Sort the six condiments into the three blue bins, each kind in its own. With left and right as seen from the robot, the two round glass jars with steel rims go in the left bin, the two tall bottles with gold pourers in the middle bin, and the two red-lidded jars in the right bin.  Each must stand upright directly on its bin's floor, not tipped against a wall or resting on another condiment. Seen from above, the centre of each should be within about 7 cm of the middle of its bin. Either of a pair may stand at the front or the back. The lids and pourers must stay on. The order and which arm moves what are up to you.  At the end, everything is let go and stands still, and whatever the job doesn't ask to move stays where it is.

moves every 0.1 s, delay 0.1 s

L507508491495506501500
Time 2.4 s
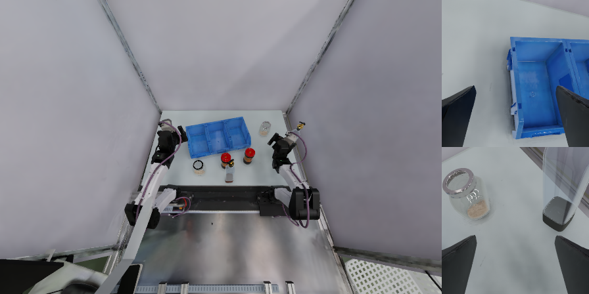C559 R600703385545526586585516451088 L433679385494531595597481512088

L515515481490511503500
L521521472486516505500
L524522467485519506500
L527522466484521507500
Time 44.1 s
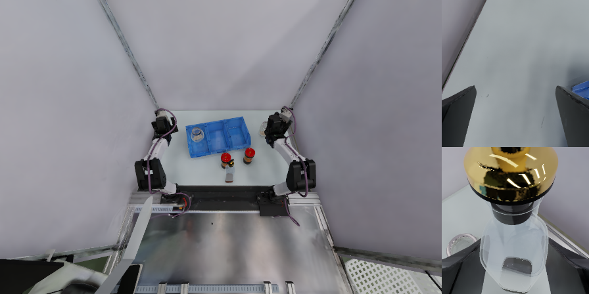C559 R597679408566517573574498433058 L406697411469547583594501534087

R465449506516491502490
R461446507515490502490
R468448505515492502490
R466446505515491502490
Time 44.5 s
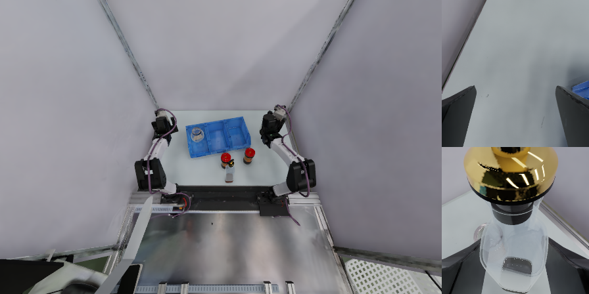C559 R586675410558516580581500442058 L406697411469547583594501534087

R466447505514491502490
R463445505513490502490
R470447504513492502490
R466450506513491503490
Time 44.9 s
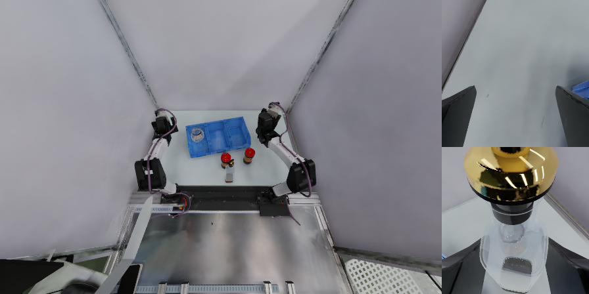C559 R576669411550515585586502449058 L406697411469547583594501534087

R465455506512491502490
R459456508511490502490
R467459508510492502490
R463462509510491503490
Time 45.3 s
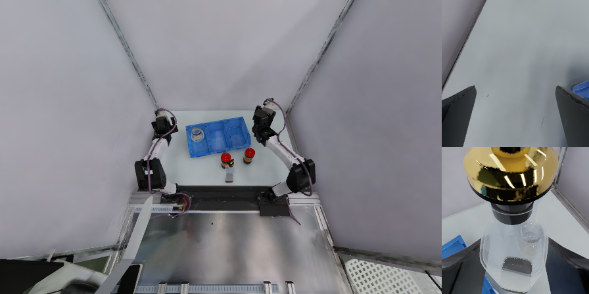C559 R564664413539514591592503460058 L406697411469547583594501534087

R462464509510491503490
R457464510511490503490
R465465509511492503490
R461465508511491504490
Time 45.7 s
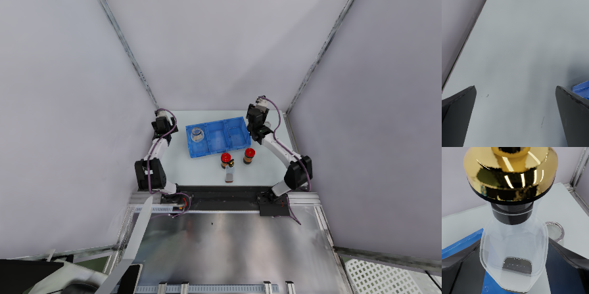C559 R554664415531515594595502468058 L406697411469547583594501534087

R461463508512491504490
R456461510512490505490
R466462508512492505490
R461461507512491505490
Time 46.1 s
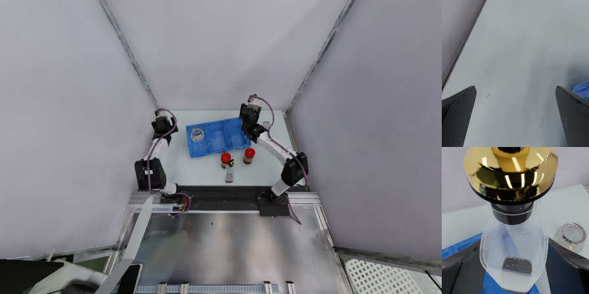C559 R542663418522515596598502478058 L406697411469547583594501534087

R460460505512491505490
R454458506513489506490
R463459505513491506490
R460459503513490506490
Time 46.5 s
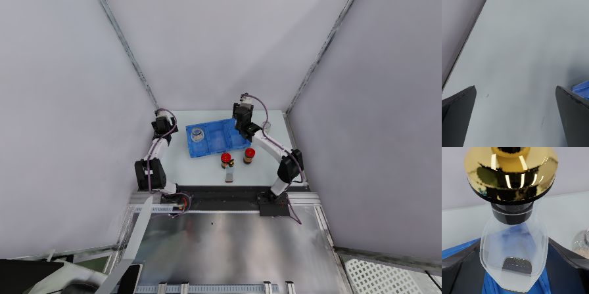C559 R530663419511515598599501488058 L406697411469547583594501534087

R459457503513490506490
R453453504513488507490
R463453503513491508490
R460456501513489508490
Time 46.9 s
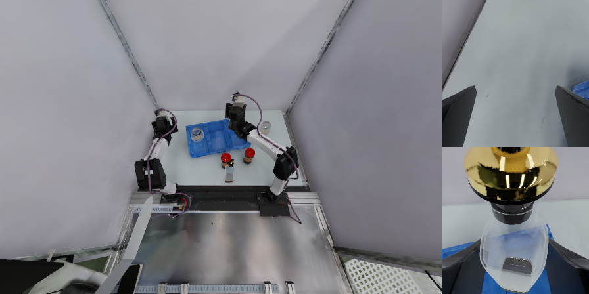C559 R517662420499515599600502500058 L406697411469547583594501534087

R459460501513487507490
R453461502513485507490
R463460502513488507490
R463466504514486508490
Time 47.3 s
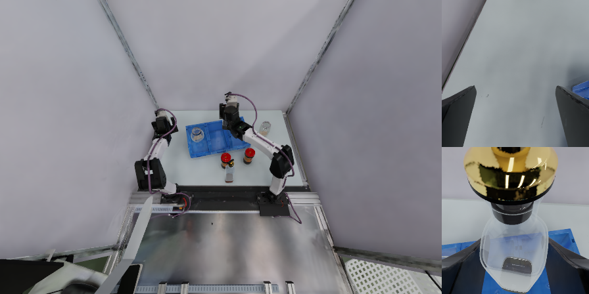C559 R505664421487516598599501513058 L406697411469547583594501534087

R464471506515484508490
R464472508516483509490
R468482511517483510490
R475491513517484509490
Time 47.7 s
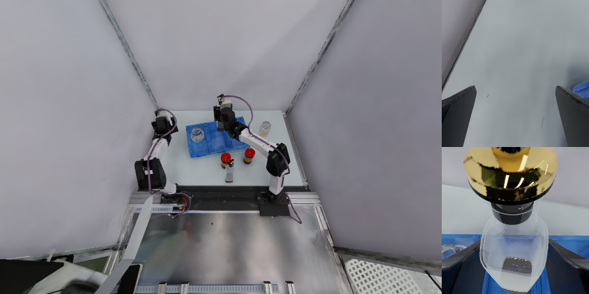C559 R497669422473516595596501527058 L406697411469547583594501534087

R481499515517485509490
R488491514517489509490
R490491514517491509490
R491488512518491510490
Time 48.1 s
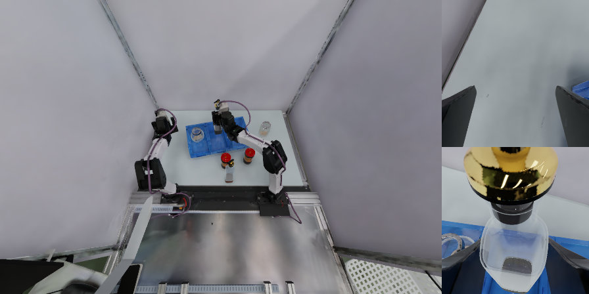C559 R493683425463519591593501538058 L406697411469547583594501534087

R491488512520491511490
R493481511519493511490
R494476509518495510490
R495468508518496510490
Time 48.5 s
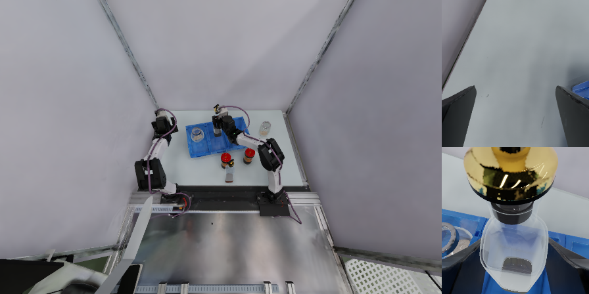C559 R492694427457519588590501544058 L406697411469547583594501534087

R496460506519497511490
R497460506519498511490
R498464506518499510490
R499468506517500509490
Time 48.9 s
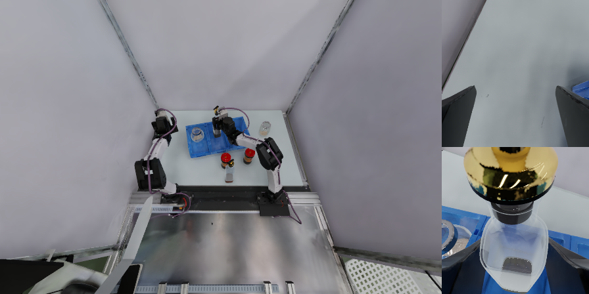C559 R491695427454516587588502547058 L406697411469547583594501534087

R499473505515500508490
R499476504513500506490
R499480504511500505490
R498483503509500504490
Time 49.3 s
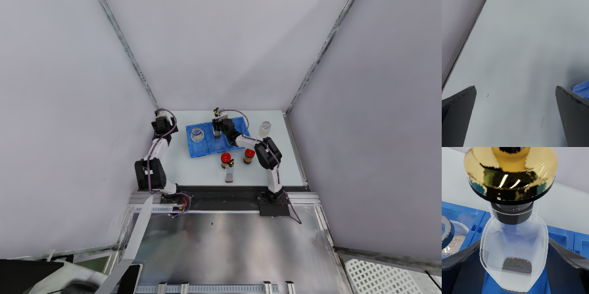C559 R491700427454517587588501547058 L406697411469547583594501534087

R498485503508500503490
R498486502508500503490
R498486502508500503490
R498489502507500502490
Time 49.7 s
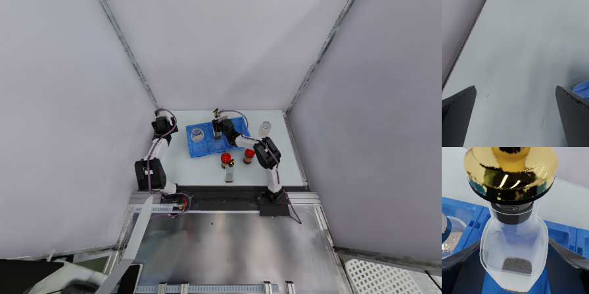C559 R491702427454519587588501547058 L406697411469547583594501534087

R498492501506500502490
R498495501505500501490
R497498501505500500490
R497501501504500500490
R497501501504500500490
R497501501504500500530
R497501500504500500530
R497501500504499500529
R497501500503499500500
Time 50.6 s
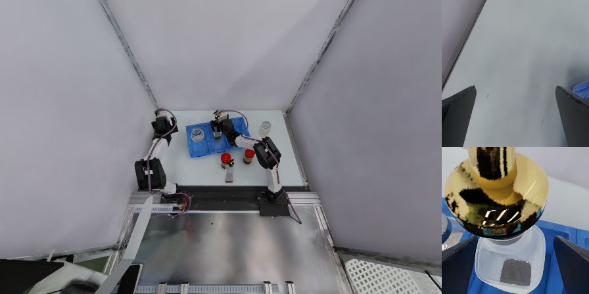C559 R491701427454518587588501547087 L406697411469547583594501534087

R497502500503499499500
R498503500
R499504499
R500504499
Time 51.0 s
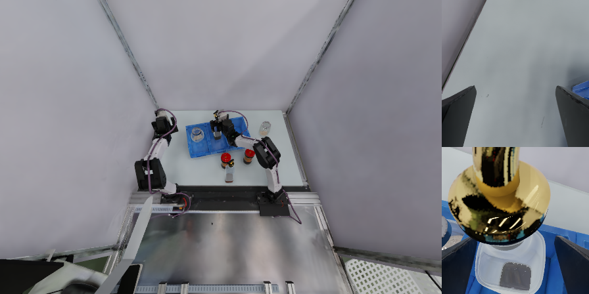C559 R490701428453515587588500547087 L406697411469547583594501534087

R501503499
R501504499
R501505498
R501506498
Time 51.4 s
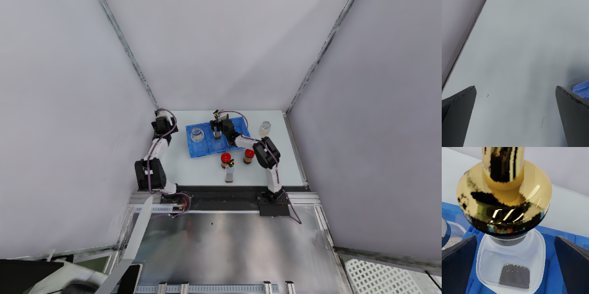C559 R490701428453515587588499547087 L406697411469547583594501534087

R501505499
R500502499
hold
hold
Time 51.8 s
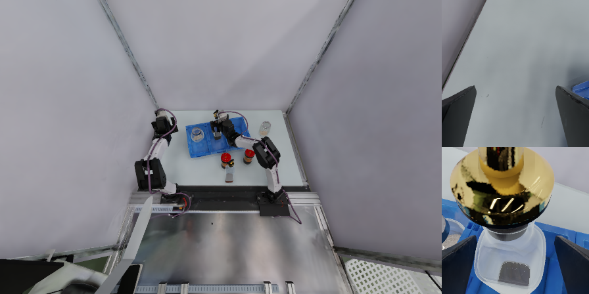C559 R491702428453516587588499547087 L406697411469547583594501534087

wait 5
R506498487
R513496473
R513493473
R514475470502500503500
R514460471504501505500
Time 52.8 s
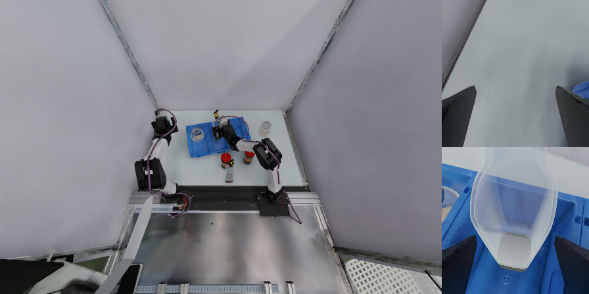C559 R494710420453524585587497549087 L406697411469547583594501534087

R517464469504501504500
R522469468502502503500
R525476468499503502500
R531483467497504500500
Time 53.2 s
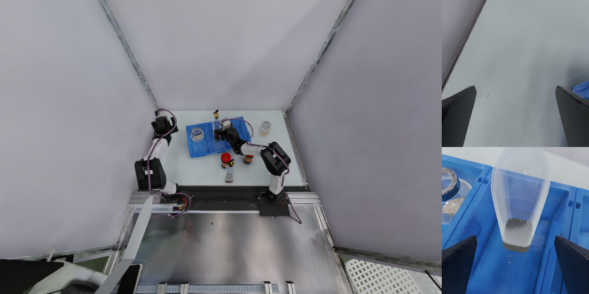C559 R499705409452524584587498550087 L406697411469547583594501534087

R525485475497504500500
R528486476495506500500
R532489477493507499500
R540493472491508497500
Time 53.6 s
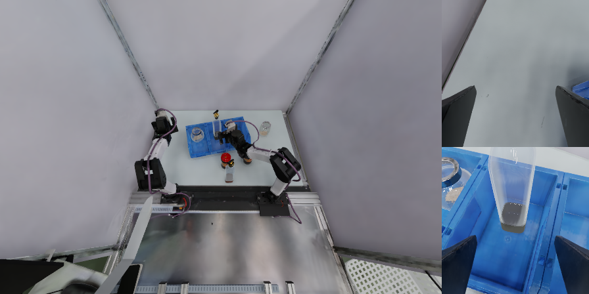C559 R508702400455529585588499547087 L406697411469547583594501534087

R535492478493507497500
R535494477493507497500
R538499476491508497500
R544504471489509495500
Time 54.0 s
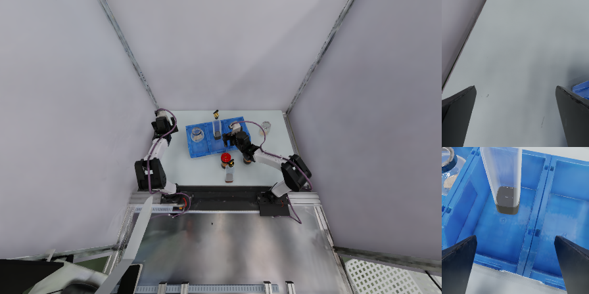C559 R516700392458535584589499545087 L406697411469547583594501534087

R539501478491508496500
R539499478491508497500
R541504475490508496500
R545507469488508495500
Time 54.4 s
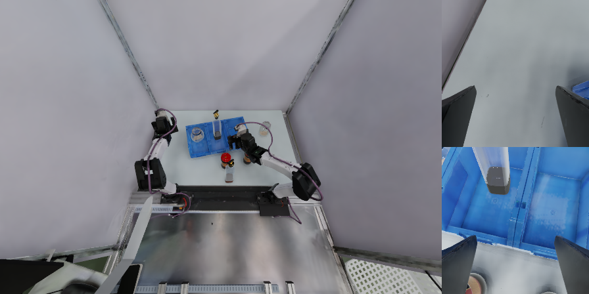C559 R524698386463541583591500541087 L406697411469547583594501534087

R538505474491507496500
R538504474491507496500
R539507472490507496500
R543509469489507495500
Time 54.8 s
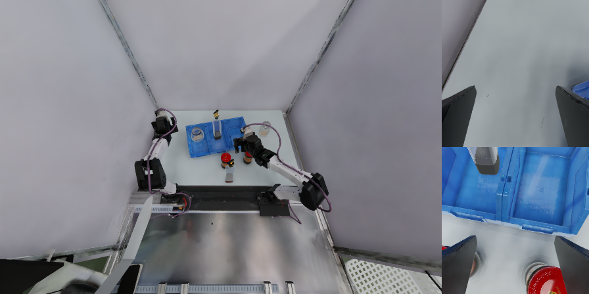C559 R533698378467547582593500538087 L406697411469547583594501534087

R537506473491506496500
R531506475491505497500
R526509477491504497500
R524510478491504497500
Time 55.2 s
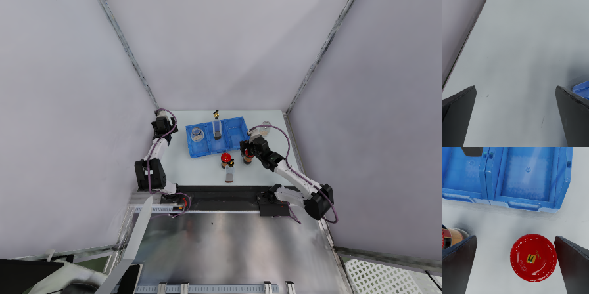C559 R543697371472553580594499534087 L406697411469547583594501534087

R522508480492503498500
R519507482493503498500
R516507485494503499500
R514506487495502499500
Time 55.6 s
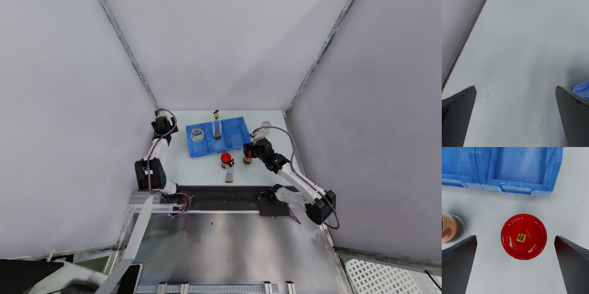C559 R546698367474556578595499532087 L406697411469547583594501534087

R513505488495502499500
R513504489496502499500
R512504489496502499500
R510503491496502500500
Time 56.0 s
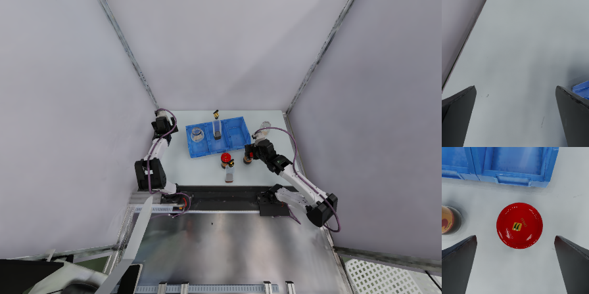C559 R549698365475558577595499532087 L406697411469547583594501534087

R508503493497502500500
R507503495497502500500
R505502496
R505501497
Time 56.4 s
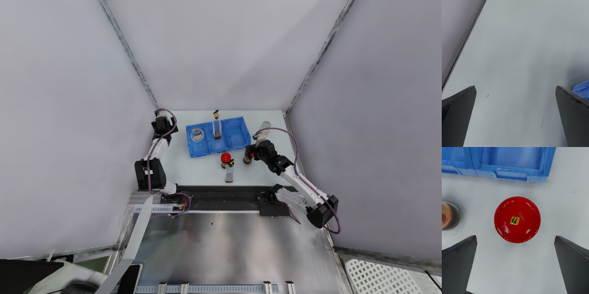C559 R550699364475560576595499532087 L406697411469547583594501534087

R505501498
R504500498
R502499499
hold
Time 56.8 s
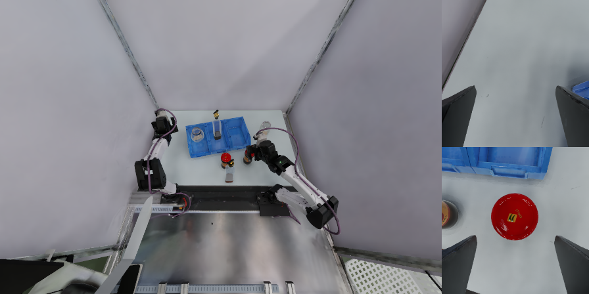C559 R551699363476561576595500530087 L406697411469547583594501534087

hold
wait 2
R497512507
R496524513
R494533517
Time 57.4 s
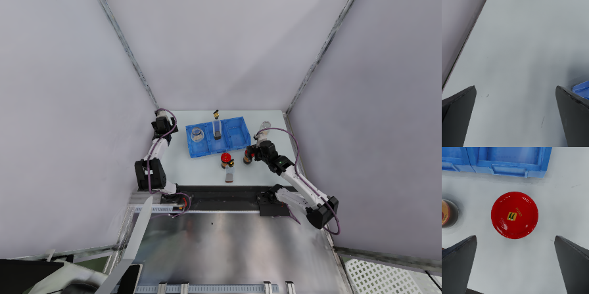C559 R551703364477561575596500529087 L406697411469547583594501534087

R494527516
R492519516503499501500
R492511516505499502500
R493508516506499502500
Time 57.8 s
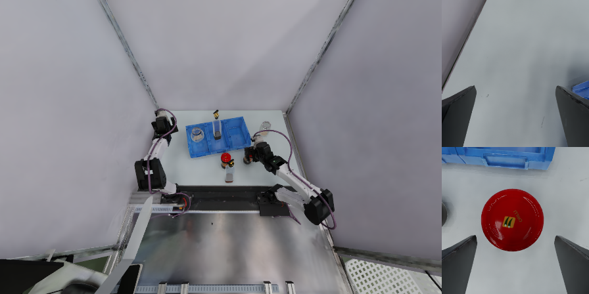C559 R550711366477564574596500529087 L406697411469547583594501534087

R494510514505499501500
R495510512504499500500
R496508510504499500500
R496507510504499500500
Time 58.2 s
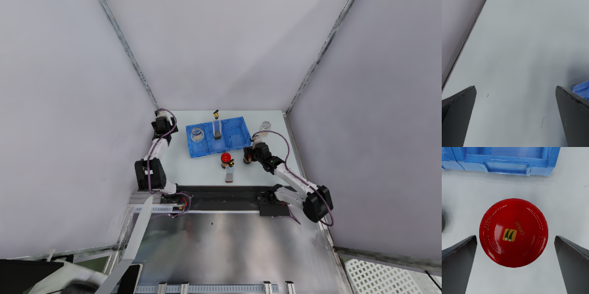C559 R549714369477562575596501529087 L406697411469547583594501534087

R497507509504499500500
R498508509503499500500
R498506508503499500500
R498504506503499499500
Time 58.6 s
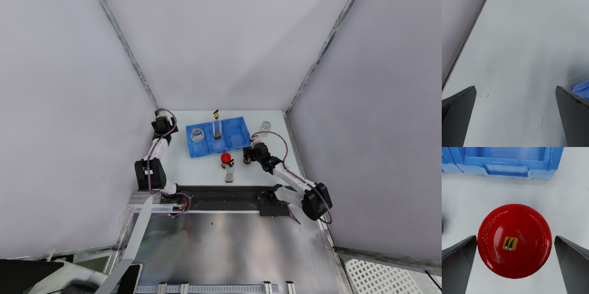C559 R549717370477562575596501528087 L406697411469547583594501534087

R498501504503498499500
R498501503502498499500
R499501503
R499502503
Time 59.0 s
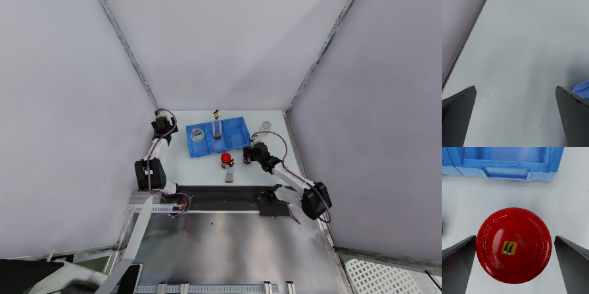C559 R548716371477561576596501529087 L406697411469547583594501534087

R499502502
R500502501
hold
hold
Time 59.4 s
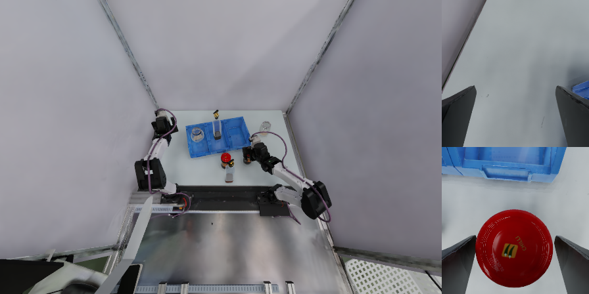C559 R548717371476561576595500530087 L406697411469547583594501534087

hold
hold
hold
R500500500500501500460
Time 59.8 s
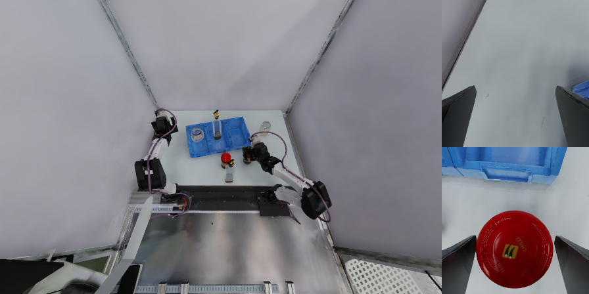C559 R548717371476560576595500530082 L406697411469547583594501534087

R500500500500500500460
R500500500500501500460
R501500500500501500460
R501500500500501500460
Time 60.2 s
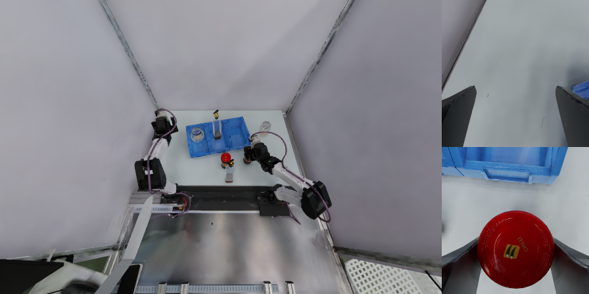C559 R548717371476560576595500531068 L406697411469547583594501534087

R501500500500501500460
R497481509507501503490
R492463518513501507490
R492440520513501507490
R491418523513501507490
R491418523513501507490
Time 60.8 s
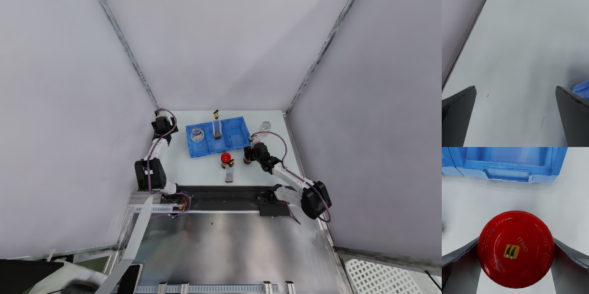C559 R548715371477562575595499530068 L406697411469547583594501534087

R490426523515501508490
R486428530513501507490
R485425536510501505490
R485425536511501505490
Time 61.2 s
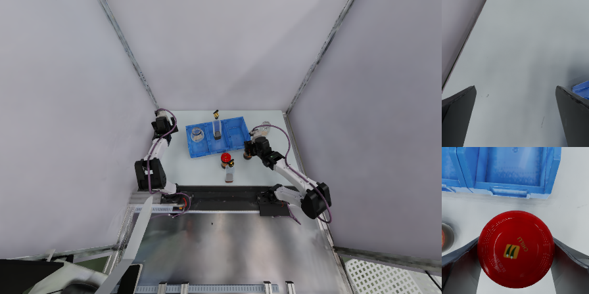C559 R546702377477562575596499529068 L406697411469547583594501534087

R487430531515500508490
R487441530515500507490
R484448537512500506490
R478442549513500506490
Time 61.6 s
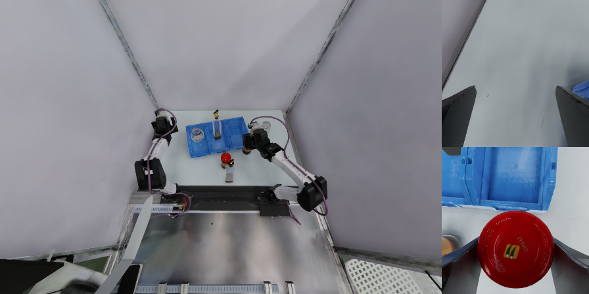C559 R544697382478562576596499528068 L406697411469547583594501534087

R480440544515500507490
R485441534516500508490
R484443536516499508490
R480445546516500508490
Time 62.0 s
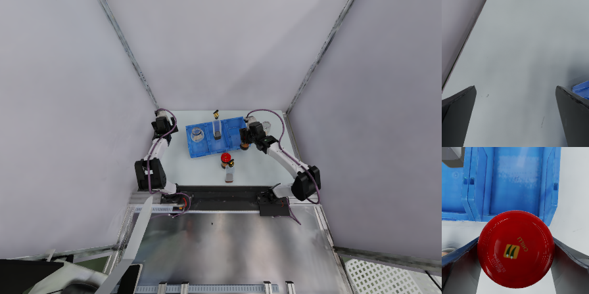C559 R540695391479562576596499528068 L406697411469547583594501534087

R475445558516500507490
R479447547516499508490
R484445537517499508490
R486443539518500509490
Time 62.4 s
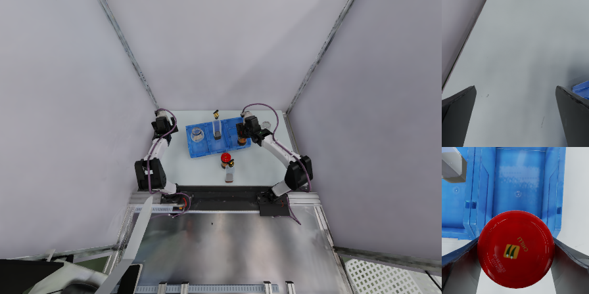C559 R536696399479564574596499527068 L406697411469547583594501534087

R483442551518500508490
R483443548518500508490
R483447550517500508490
R486447539517500508490
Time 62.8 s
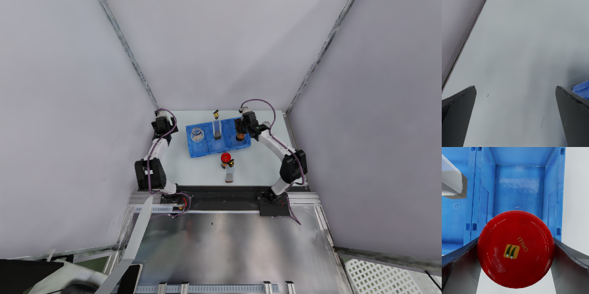C559 R534696408480563575597499526068 L406697411469547583594501534087

R485450546517500508490
R485455552517500508490
R485460558517501508490
R487458552518500508490
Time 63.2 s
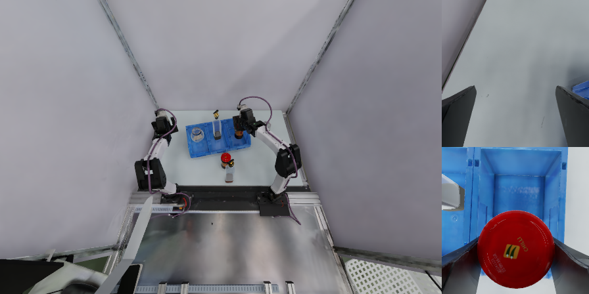C559 R532699418481564575597499525068 L406697411469547583594501534087

R486460550519500508490
R485461549520499508490
R482462555521499508490
R483458551521499509490
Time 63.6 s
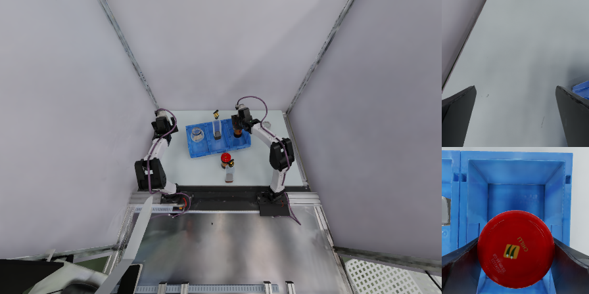C559 R531708426483565574597499524068 L406697411469547583594501534087

R485463547520499508490
R487466542520499508490
R487458538521499509490
R487453535521499509490
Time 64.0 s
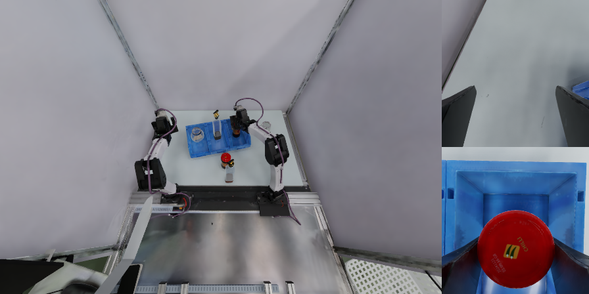C559 R529716433483563575597499523068 L406697411469547583594501534087

R488453530520499508490
R490457526518499507490
R490461524517499507490
R491463521516499506490
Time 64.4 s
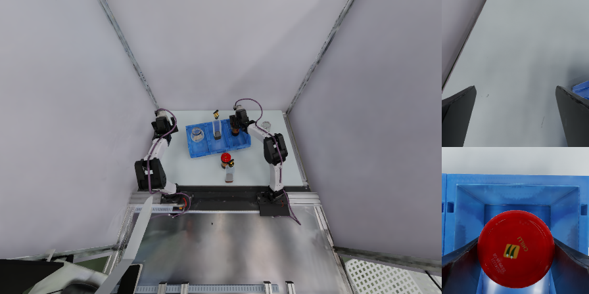C559 R529716435482561577597500523068 L406697411469547583594501534087

R492467519515499506490
R494474513511499505490
R495480509508499503490
R496484505505499502490
